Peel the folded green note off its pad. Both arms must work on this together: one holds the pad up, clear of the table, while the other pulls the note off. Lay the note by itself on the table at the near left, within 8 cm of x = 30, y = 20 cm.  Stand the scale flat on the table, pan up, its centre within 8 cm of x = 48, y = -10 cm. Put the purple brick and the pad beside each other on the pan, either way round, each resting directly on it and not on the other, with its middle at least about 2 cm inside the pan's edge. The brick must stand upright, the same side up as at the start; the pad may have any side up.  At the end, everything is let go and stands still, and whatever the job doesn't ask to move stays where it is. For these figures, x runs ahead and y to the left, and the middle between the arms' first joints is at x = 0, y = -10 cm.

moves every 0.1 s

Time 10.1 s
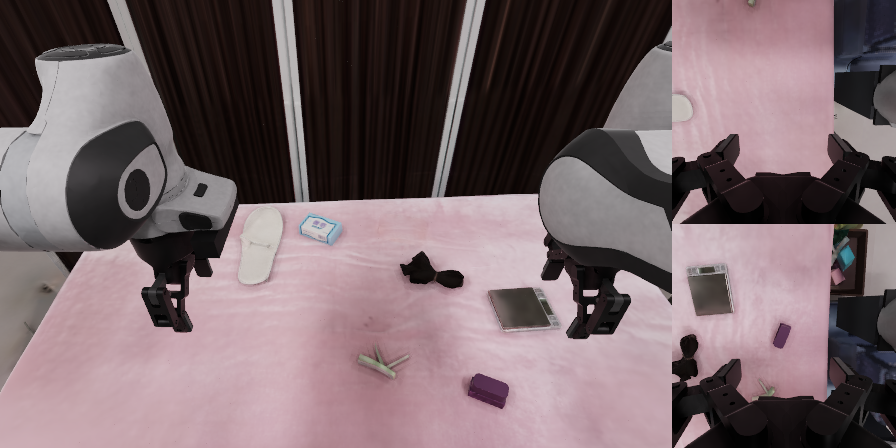C543 R572614329501600500497500400085e570528211 L449613332500600499496499400085e444528215

R506509509500500500470 L510510503499502497461
R511517517500499500470 L519520507499505495461
R522534532499499500472 L537538513497509490463
R532550543498498500487 L551555517495512486478
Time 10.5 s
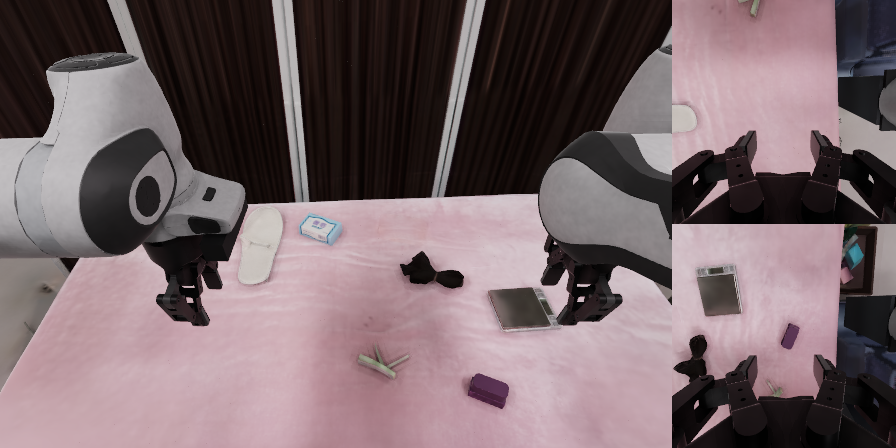C543 R574617334500600503497503400055e571526216 L454617334504600500491500400049e444527218

R540562552497497500500 L560567520493514484493
R544568557495496499500 L562573522492515483500
R544568560495496499500 L561574524492516483500
R544566562495496498500 L560573525492516483500
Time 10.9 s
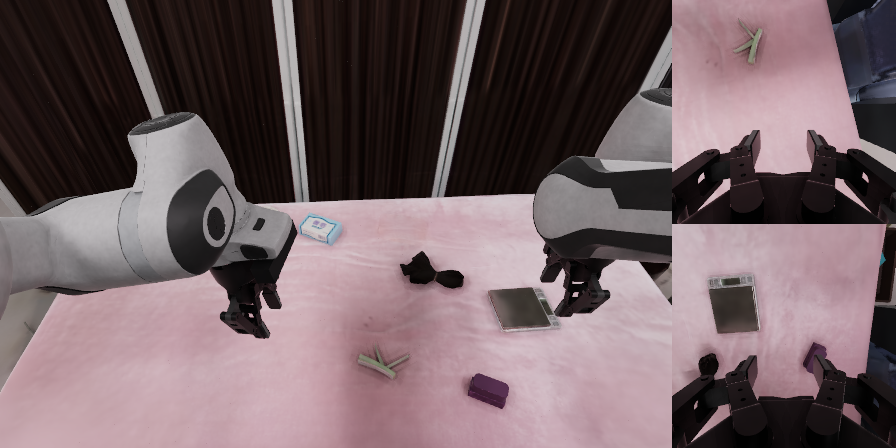C543 R585634348499600503499503400055e572521239 L473635338521598493476498403046e443521237

R543564563496496498500 L559571527493515483500
R543563563496496499500 L559569529493515484500
R542562562497496499500 L558569530494515485500
R540561561497496500500 L558569530494515485500
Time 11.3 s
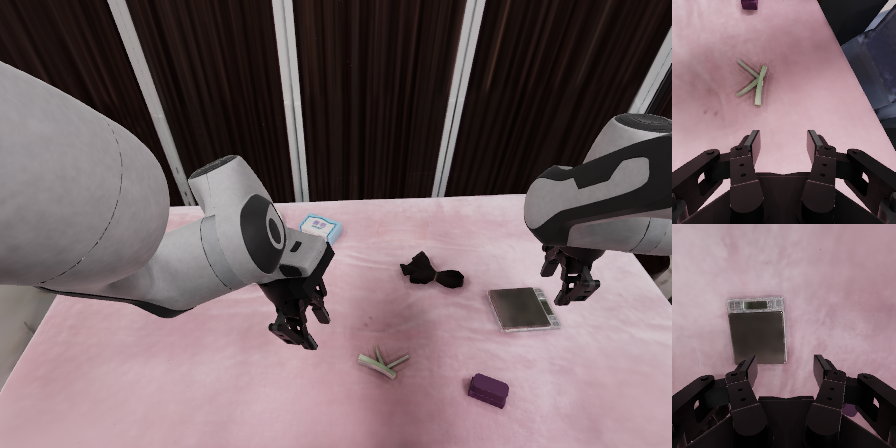C543 R596650365502600502502502400055e575523267 L490653344536592483461499408046e449521263

R532553552498497501500 L549560527495513488500
R526545543498497502500 L540551524496510490500
R516529529 L526533518498506494500
R508516517 L516518512499503495500
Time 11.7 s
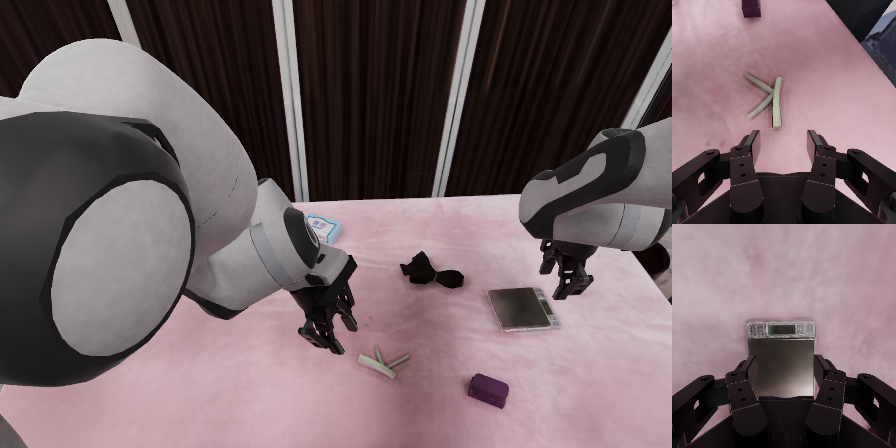C543 R603662376502600500504500400055e578529284 L500667349541588477452499412046e457527282

R502506509 L509506507499502497500
R499502504 L506500503500501497500
R499501502 L505499501
R498502501 L504501499
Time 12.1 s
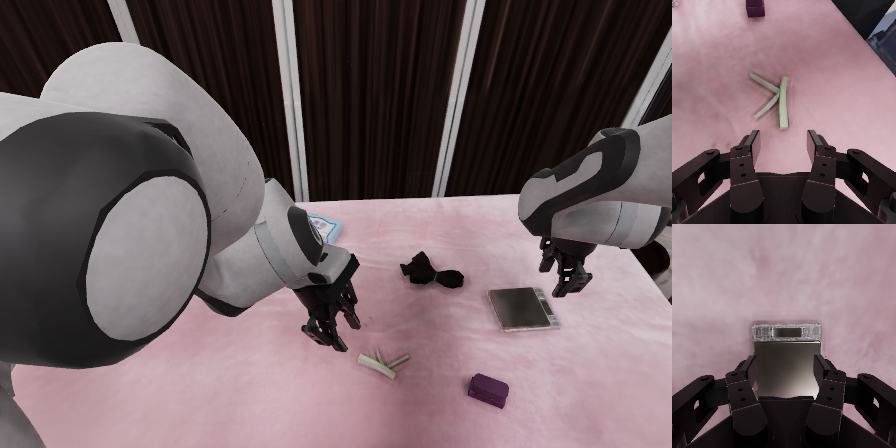C543 R604663378502600500504500400055e578531287 L501668351542588476452500412046e458529285

R499502500 L503501499
R500502500 L502502499
R500502500 L501502500
R500502500 L500502500
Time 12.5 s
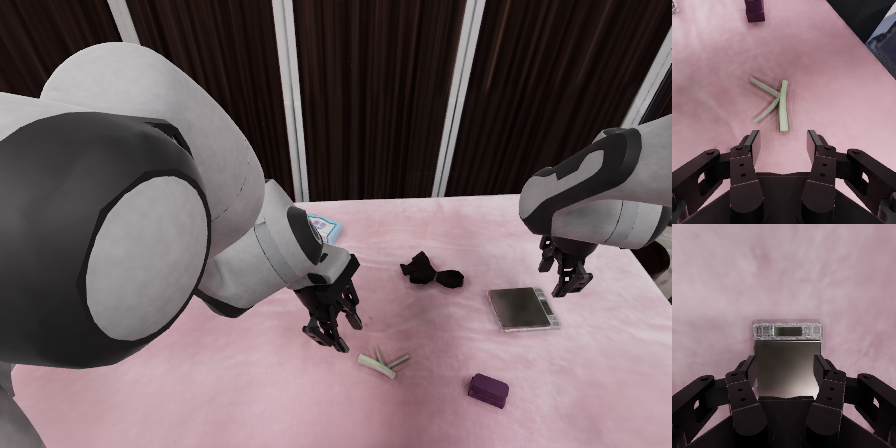C543 R604663378500600500505500400055e578531287 L502668350543587476451500413046e458529285

R500502500 L500502501
L500502501
L500502501
hold
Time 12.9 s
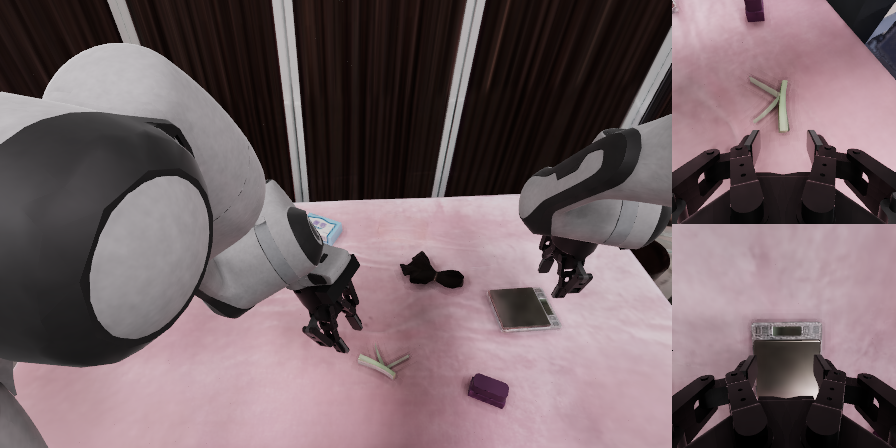C543 R604663378500600500505500400055e578531287 L502668350543587476451500413046e458529285

hold
hold
hold
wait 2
R512508500 L504505497
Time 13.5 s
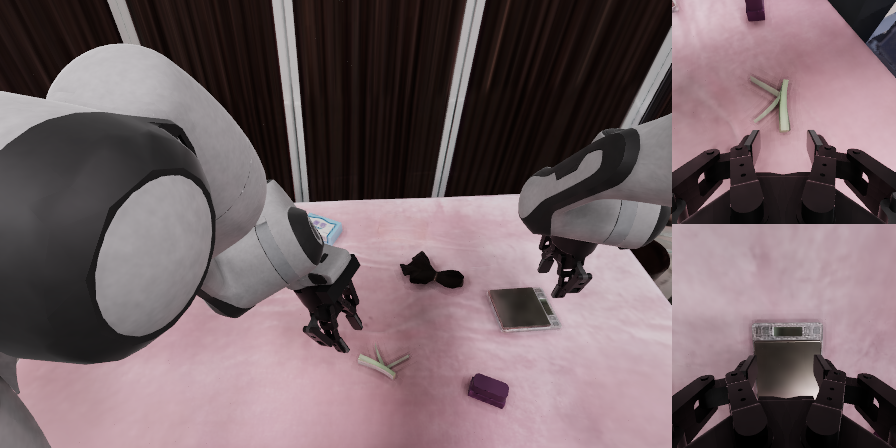C543 R604664378500600500505500400055e579531288 L502668351544587476451500413046e459529286

R525516499 L509511495500499500500
R539528499 L514520492
R548538501 L517529490
R539544503 L516530491
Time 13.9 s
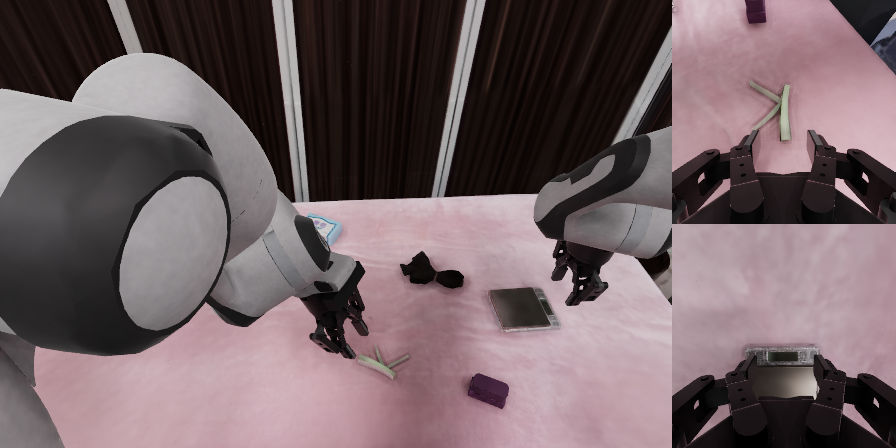C543 R614670376499600499505499400055e582534291 L506673349545586475452500412046e460531288

R527545505 L513528492
R512536506 L509521495
R502526507 L507515498
R498514507 L505510501
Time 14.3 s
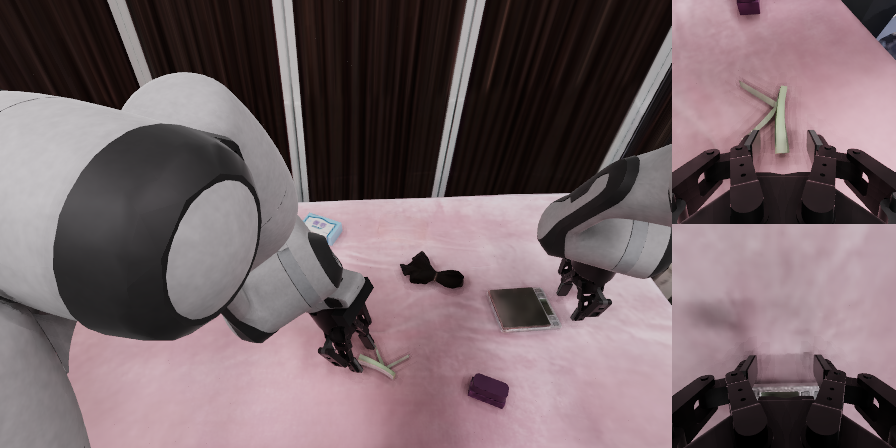C543 R619682376499600498505498400055e585540299 L509679346544586474452499412046e463533292

R498507507 L504507501
R500501505 L504505501
R502499504 L503503501
R502499503 L502502501
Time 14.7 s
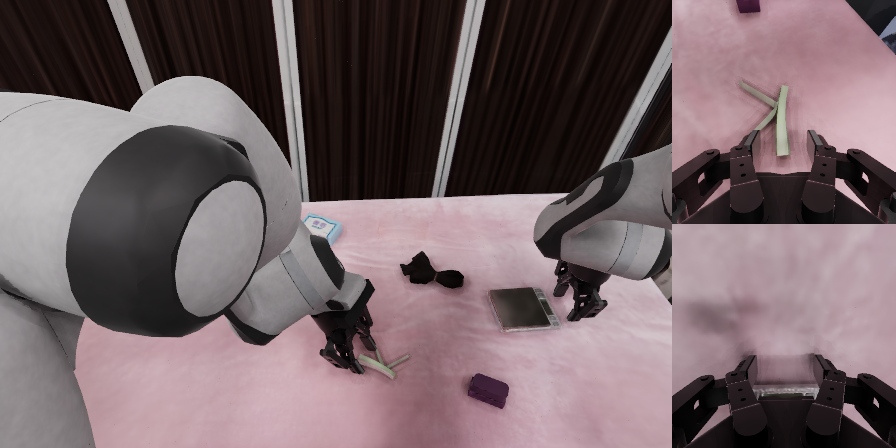C543 R618683377499600498505498400055e585541300 L509680346545586475452499412046e464534292

R502499503 L502502501
R502499503 L502502501
R502499503 L502502501
R501499502 L502501501
hold
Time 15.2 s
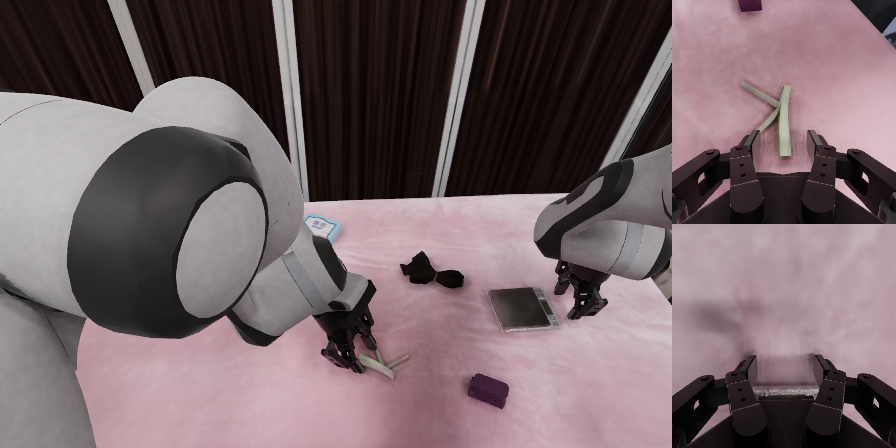C543 R619683378500600500505500400055e585541300 L510681347544587476452500412046e464534292

L500500499500499501460
L499500499500499501460
R492498498 L499500499500499500460
R484495497 L499500499499499500471
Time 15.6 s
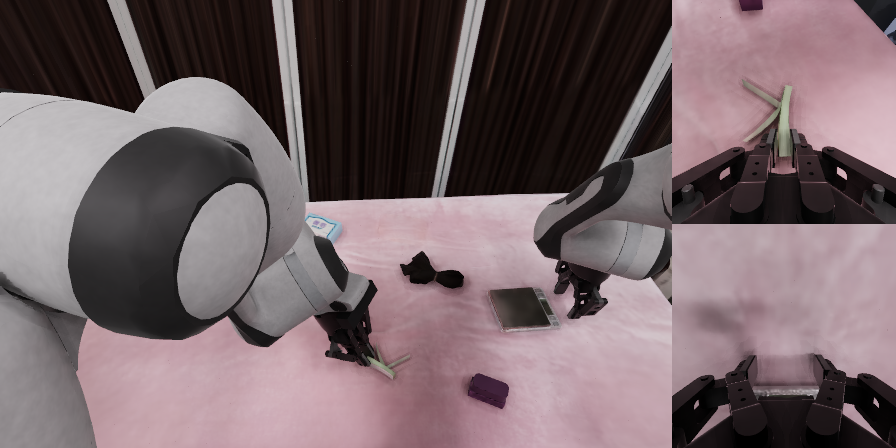C543 R619683378500600500505500400055e585541300 L510681347544587476452500412012e464534292

R474495497 L499500498499499500486
R465495496 L499500498499500500490
R458494495 L499500498499500500490
R454493493 L499500498499500500490
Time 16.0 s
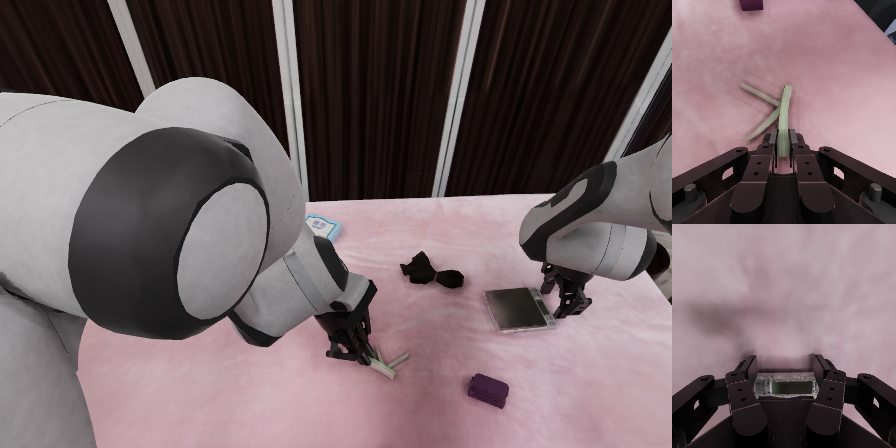C543 R611684379500600500507500400055e583541300 L510681347544587476452500412010e464534292

R452491492 L497486498
R452490490 L494472497
R452489490 L481455493500499500490
R453488490 L466439490
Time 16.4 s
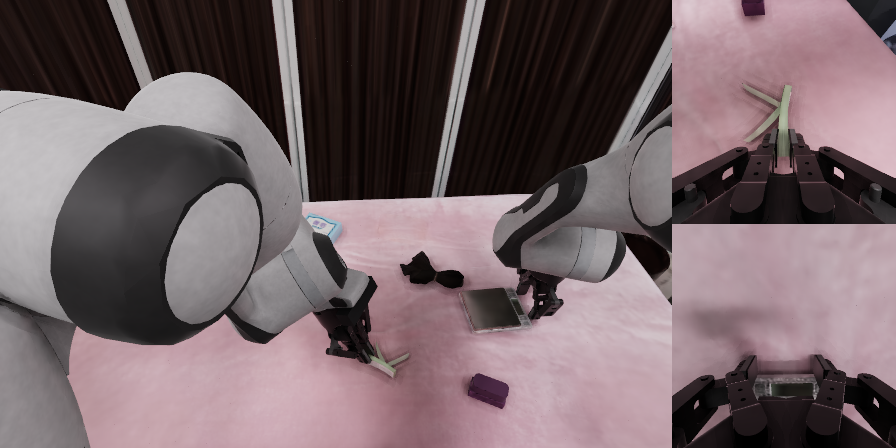C543 R598684379499600500507500400055e578540300 L509677347544587476453500412010e462532290

R454489489 L444445483502498500490
R455489490 L427457477503496499491
R455489489 L418473471503495499491
R456489490 L415485468503497499491
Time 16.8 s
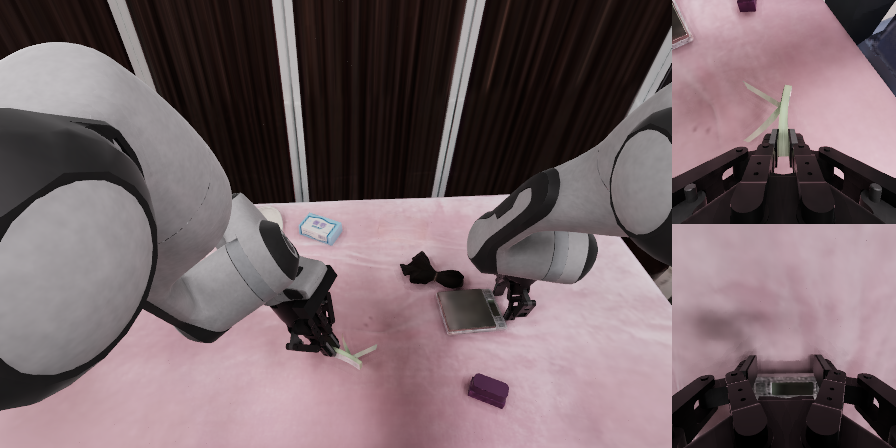C543 R584684379499600500507500400055e573539299 L490667344545587481458502409009e453525278

R456489490 L418490468503498499491
R456489490 L421491470504498499491
R457489490 L423490472504498498491
R457490490 L424489473504498498491
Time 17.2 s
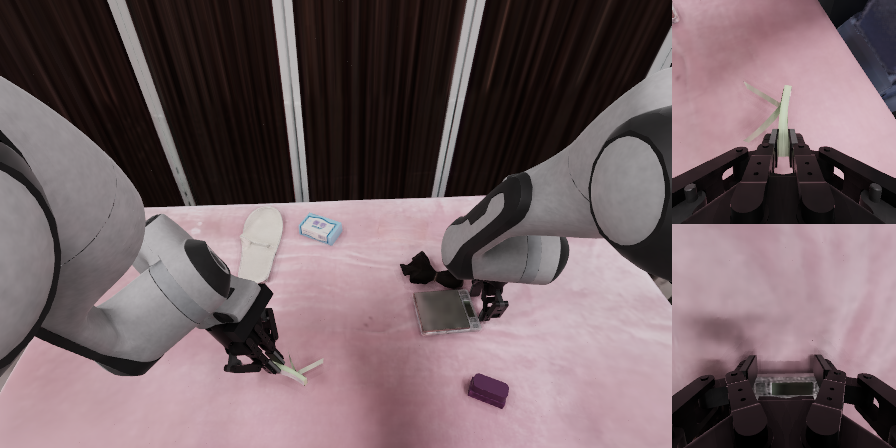C543 R571684379498600500506500400055e569539298 L466668336546588486463504407009e446522270

R458490490500501497500 L425488473505498498491
R458491490500501497500 L426489474505498497491
R459493490500501497500 L427489474505498497491
R459494490 L427490474505498497491
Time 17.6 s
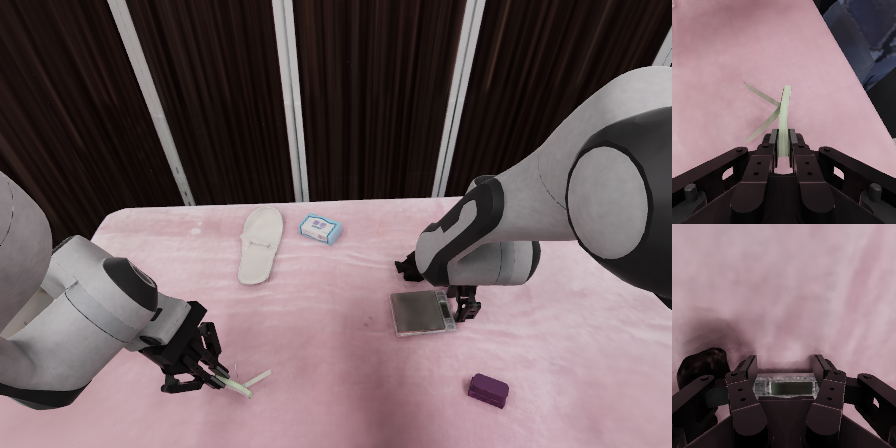C543 R558684378498600500506500400055e564539298 L442668330547588491468508405009e440521265

R460496491500501497500 L428490475505498498491
R460498491500501497500 L428491475505498498491
R460498493500501497500 L440491479504499498491
R460498494500501497500 L450491484503499498491
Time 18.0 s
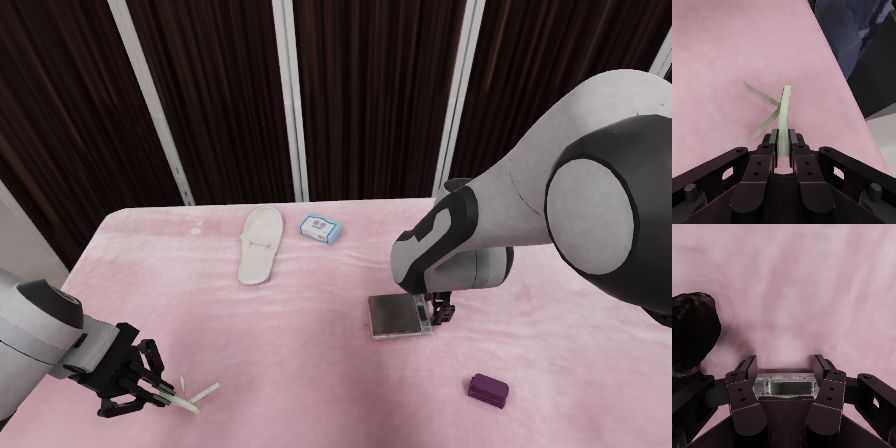C543 R547684376498600499506499400055e560539297 L423667323548587497473511404009e436521262

R460498496501501497500 L470492491
R459498498501501497500 L484493496501503499491
R459498500501501497500 L494495498500504499491
R459498501500502497500 L497496498500504499491
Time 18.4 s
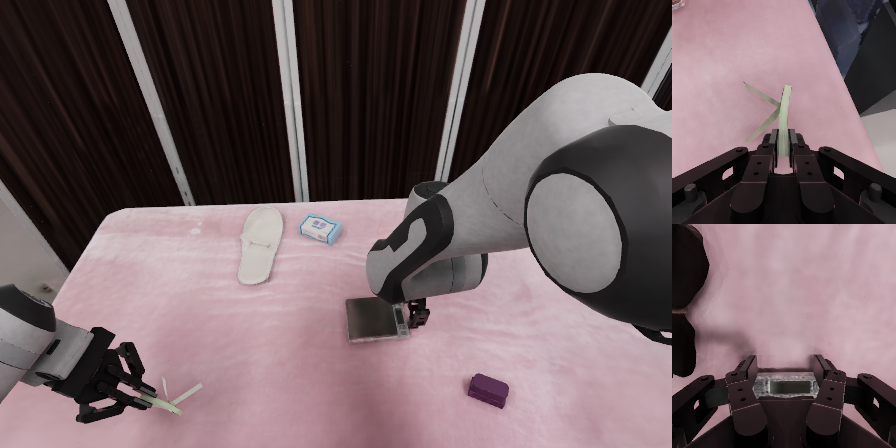C543 R533683374498600500506500400055e555539296 L416666322549587500476514404009e434521261

R463499502500502497500 L497497497500504499491
R468501502500501497500 L497497497500504499491
R482484502499501497500 L497497498500503500491
R494467502499501497500 L497498499
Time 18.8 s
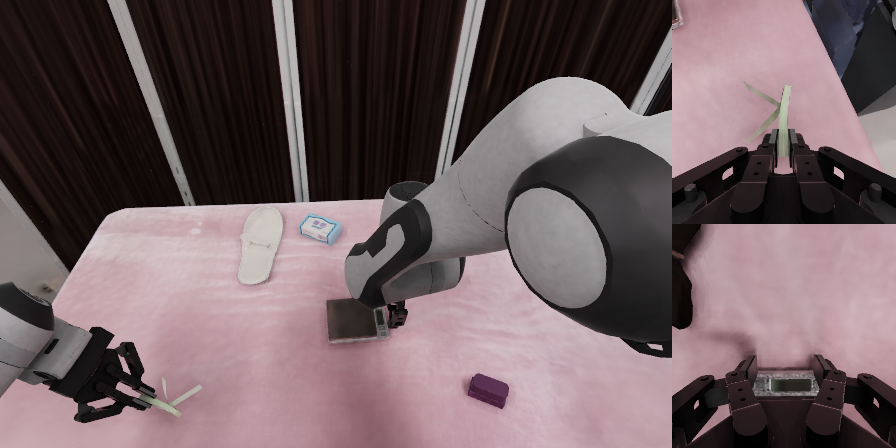C543 R524683374497600501506501400055e552539296 L416666321549587498473514405009e434521261

R501468502499501496500 L498499499
R504471501499502496500
R506479498499502496500
R507487496499502496500
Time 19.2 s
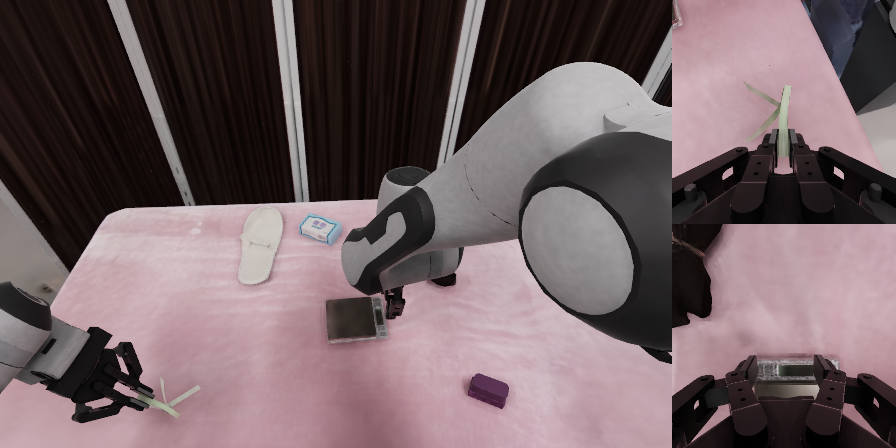C543 R523677376497600500507500400055e553537293 L415665321549587498472514405009e434521261

R507491496499502496500
R507492496499502496500
R506492497500501497500
R503492498
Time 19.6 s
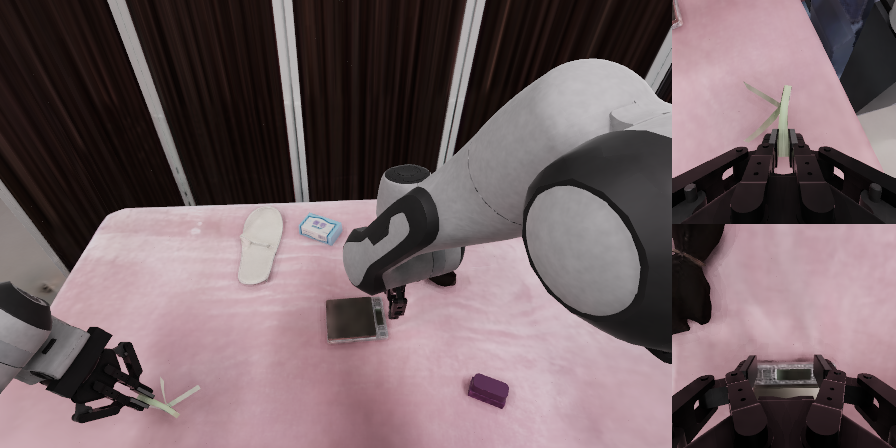C543 R524676376500600500506500400055e553537293 L415665321549587498472514405009e434521261

R501494498
R500497497
R500500496
R500502496
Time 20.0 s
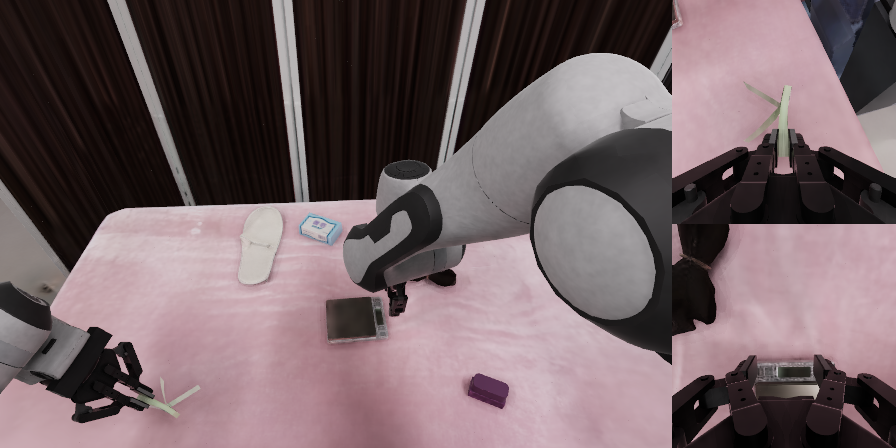C543 R524674375500600500505500400055e554536292 L415665321549587498472514405009e434521261

R500503497
R500502499
hold
hold
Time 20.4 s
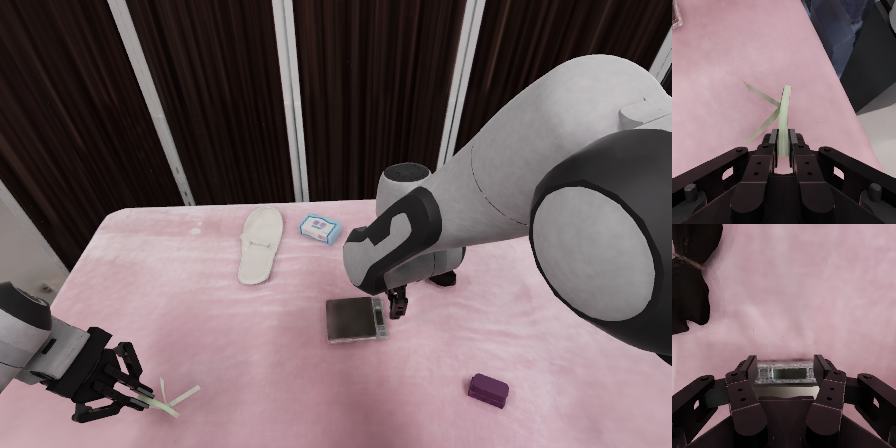C543 R525675374501600499505499400055e553536292 L415665321549587498472514405009e434521261

R500500502
hold
hold
hold
